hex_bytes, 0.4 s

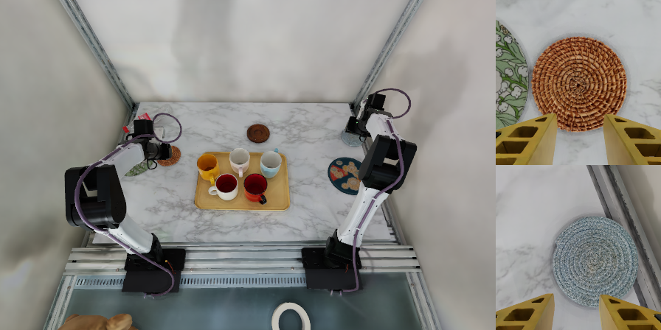R 475 769 628, 18 85 49, 95 -1 -32, 31. L -347 779 511, -4 86 50, 100 0 8, 30. Camera 852, 1 86 50, 100 -1 0

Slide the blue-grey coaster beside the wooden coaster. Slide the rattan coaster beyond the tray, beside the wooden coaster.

7F8808806800800800AC4800800800800800800ACD
